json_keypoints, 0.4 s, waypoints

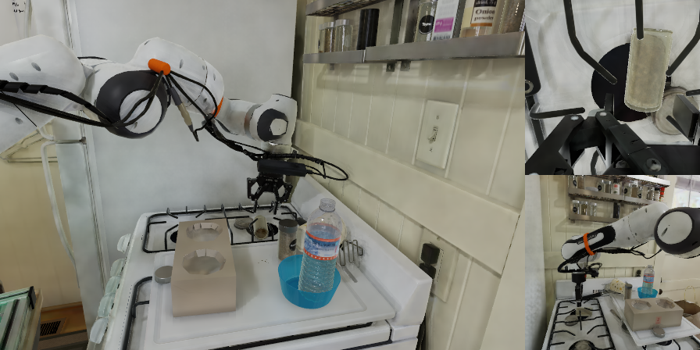R 699 263 66, -14 0 -99, -93 33 13, 58. Camera 270 -532 482, 44 84 -32, 89 -45 4
{"arm": {"points": [716.0, 263.0, 184.4, 735.9, 250.3, 60.5, 663.0, 276.0, 70.7]}}

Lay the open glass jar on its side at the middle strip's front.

{"arm": {"points": [706.9, 262.8, 148.4, 728.6, 252.4, 24.6, 655.7, 277.6, 34.1]}}
